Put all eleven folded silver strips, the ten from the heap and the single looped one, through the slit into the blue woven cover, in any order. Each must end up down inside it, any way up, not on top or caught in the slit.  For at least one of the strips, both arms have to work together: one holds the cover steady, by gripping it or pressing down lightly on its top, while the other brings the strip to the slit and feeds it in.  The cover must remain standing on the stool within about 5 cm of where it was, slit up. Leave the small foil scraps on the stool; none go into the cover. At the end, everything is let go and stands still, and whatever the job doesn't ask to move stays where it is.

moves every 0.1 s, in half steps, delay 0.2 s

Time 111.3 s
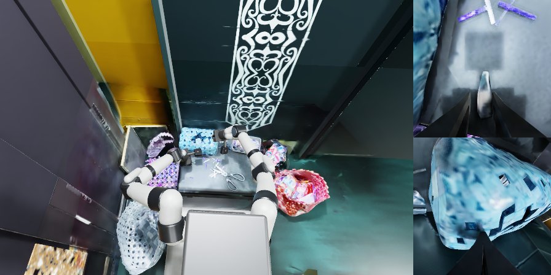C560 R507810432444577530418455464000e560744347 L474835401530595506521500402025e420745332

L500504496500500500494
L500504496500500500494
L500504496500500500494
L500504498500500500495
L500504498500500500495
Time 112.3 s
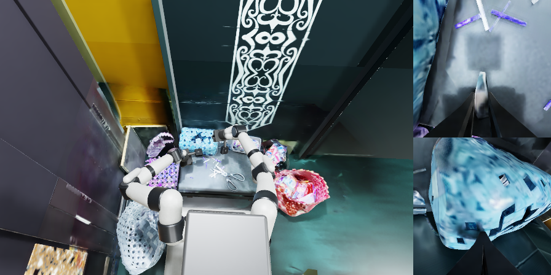C560 R507810432444577530418455464000e560744347 L475832400531595506521500402016e419744332

L496454500
L498478496
L500492494
L500496496
L500496496
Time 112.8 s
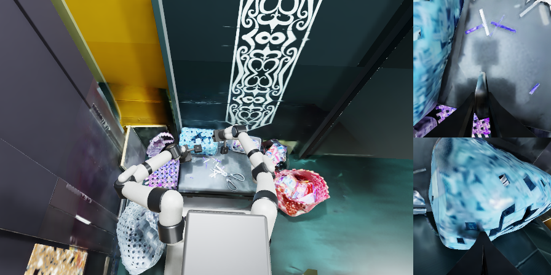C560 R507810432444577530418455464000e560744347 L474822401530595508521501402016e416738331

L500496496
L500496494
L500496496
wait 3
L500496502502504502500
L502492506504508506500
L503482512511518513500
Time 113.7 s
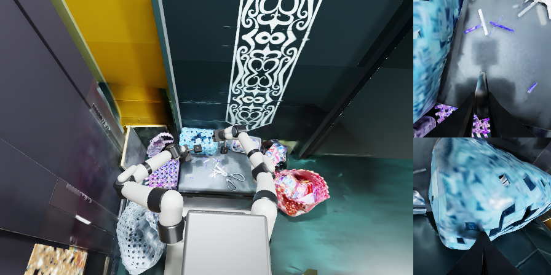C560 R507810432444577530418455464000e560744347 L474821400530595507521500402016e416737331

L507474516515526517500
L511462521519532521500
L516454527521536523500
L518454529521538523500
L514456531521538523500
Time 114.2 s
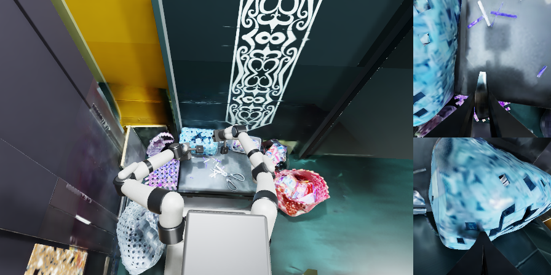C560 R507810432444577530418455464000e560744347 L473816403516598512502512401016e417732332

L514462527521536523500
L514464527521536525500
L516466527519536525500
L516468527519536523500
L514472529521536523500
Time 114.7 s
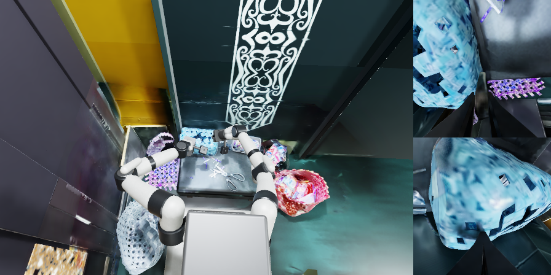C560 R507810432444577530418455464000e560744347 L475806410501596527468526409016e420724335

L508476528519536525500
L510478527520536527500
L512478529520536527500
L512482529519536525500
L510486529519536525500
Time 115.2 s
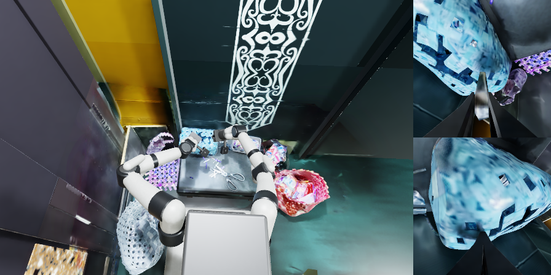C560 R507810432444577530418455464000e560744347 L477799417492589545436530429016e423719336

L512488529521536525500
L514488531521536525500
L516492529519536525500
L514494531519536525500
L516498529519538525500
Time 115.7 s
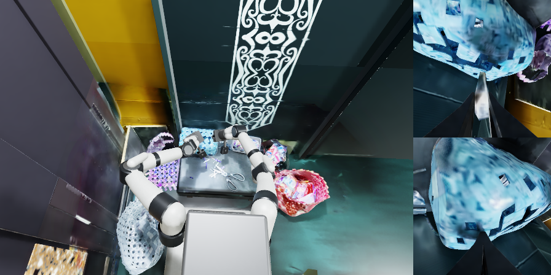C560 R507810432444577530418455464000e560744347 L479796424489577563413522457016e426716338

L516500529519538525500
L515502525517534523500
L513504523515532521500
L513514515511524515500
L511522509507516512500
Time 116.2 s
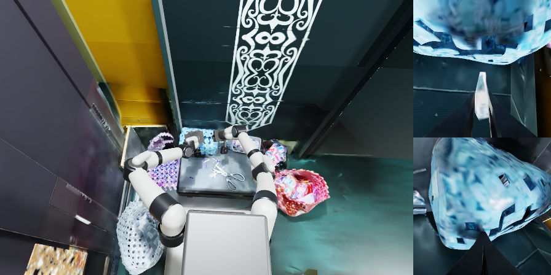C560 R507810432444577530418455464000e560744347 L481795432495563578401507487016e430716340

L510538497502510506500
L507554486500506502500
L505552482
L505540486
L506518496
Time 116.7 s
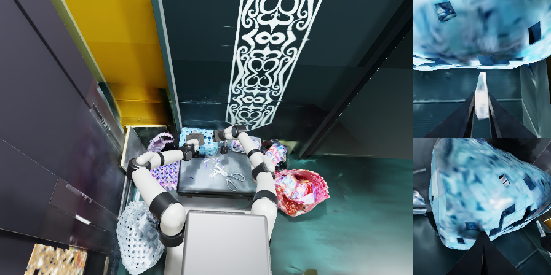C560 R507810432444577530418455464000e560744347 L482801432498559581400501497016e432719342

L502506500
hold
hold
hold
hold
hold
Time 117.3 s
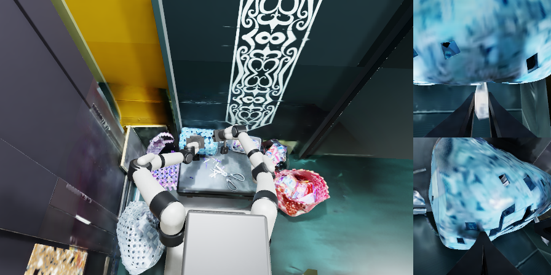C560 R507810432444577530418455464000e560744347 L483805431498559580400501497016e432721342

hold
hold
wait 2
L500502500500500500514
L500500500500500500511
L500500500500500500506
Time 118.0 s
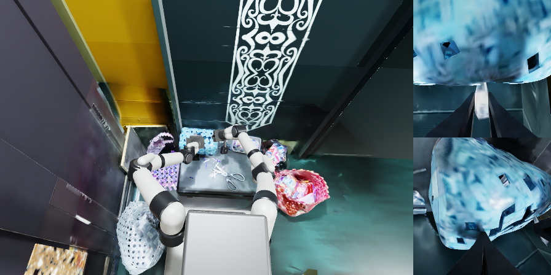C560 R507810432444577530418455464000e560744347 L483805431498559581400500498018e432721342

hold
hold
hold
hold
hold
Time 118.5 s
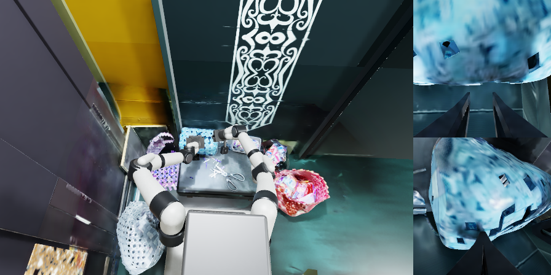C560 R507810432444577530418455464000e560744347 L483805431498559581400500498027e432721342

L500488494490500501500
L499474488482500501500
R504476498 L495452476468502500507
R510452493 L482434473460500498507
R546436469 L468432470460498498508
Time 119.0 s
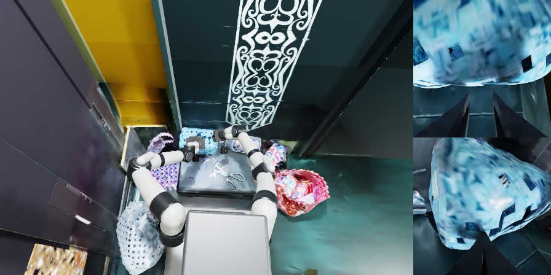C560 R507810432444578530418455465000e562744346 L483804428499568574400499499028e432718341

R585436451 L464444466462498500505
R615456441502502494500 L468462468468500500506
R619476437500504494500 L471470476476500499500
R591484445 L477478485484498501500
R566486456 L485486491490498501500
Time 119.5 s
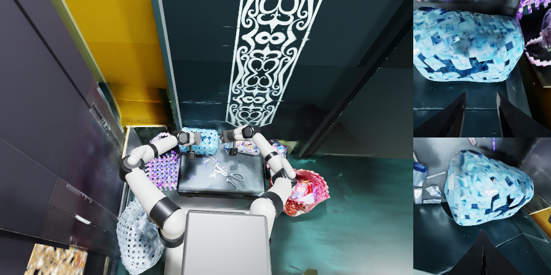C560 R520797421444577530418455463000e582740338 L477792419499588548400500500038e429705337

R539488478 L496490498
R515490485 L496494500
R502492494 L498494500
R492492496 L498496500
R496492500 L498496500
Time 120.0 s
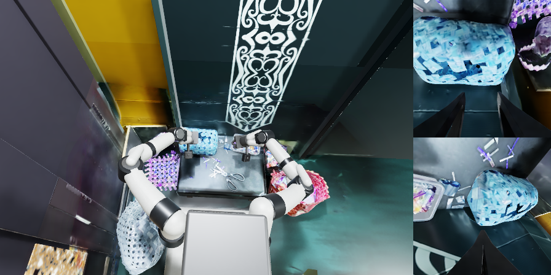C560 R534796414447579530416457465000e594736329 L475790418500591542400500499039e429703336

R496494500 L498494500
R496494498 L498496500
R496494498
R496494500
R496496500
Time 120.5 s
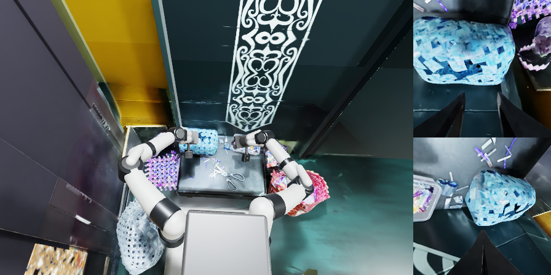C560 R533795413446579530417457465000e594736329 L475790418499591542400500499039e429703336

R496496500
R496498500
hold
hold
hold
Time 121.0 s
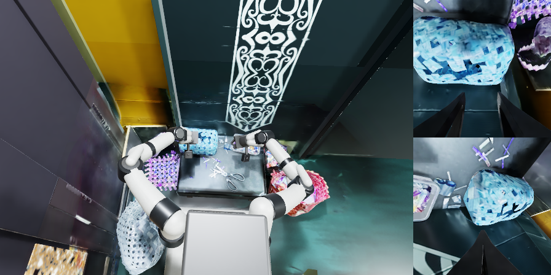C560 R533795413445578530418456465000e594736329 L475790418499591542400500499039e429703336

hold
hold
hold
hold
hold
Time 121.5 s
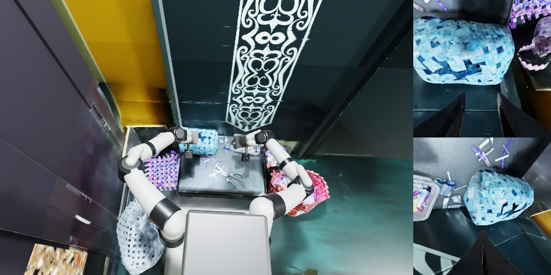C560 R533795413445578530418456465000e594736329 L475790418499591542400500499039e429703336

hold
hold
hold
hold
hold
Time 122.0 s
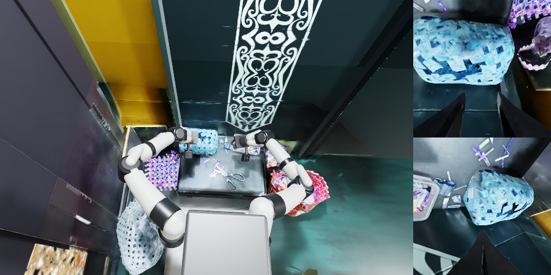C560 R533795413445578530418456464000e594736329 L475790418499591542400500499039e429703336

done
